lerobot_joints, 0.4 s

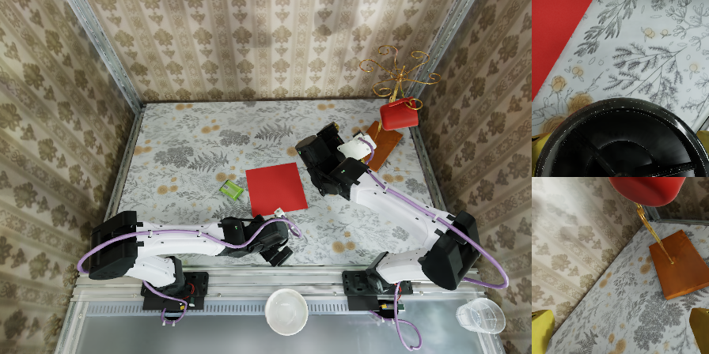R joints 43 78 65 -36 65 81, 334 -205 268, 82 -48 -31, -57 -62 -53, 92. L joints -76 81 45 -25 -13 -21, 118 -4 73, 33 -41 -85, -78 -63 0, 93. Camera -160 6 933, 50 2 -87, 0 -100 -2
{"right_j1.pos": 43.0, "right_j2.pos": 77.6, "right_j3.pos": 64.9, "right_j4.pos": -35.8, "right_j5.pos": 65.5, "right_j6.pos": 81.0, "right_grip.pos": 99, "left_j1.pos": -75.7, "left_j2.pos": 80.7, "left_j3.pos": 45.1, "left_j4.pos": -25.3, "left_j5.pos": -13.0, "left_j6.pos": -20.8, "left_grip.pos": 100}

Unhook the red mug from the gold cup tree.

{"right_j1.pos": 40.1, "right_j2.pos": 74.8, "right_j3.pos": 66.6, "right_j4.pos": -33.1, "right_j5.pos": 72.2, "right_j6.pos": 83.0, "right_grip.pos": 100, "left_j1.pos": -75.7, "left_j2.pos": 80.7, "left_j3.pos": 45.1, "left_j4.pos": -25.3, "left_j5.pos": -13.0, "left_j6.pos": -20.8, "left_grip.pos": 100}
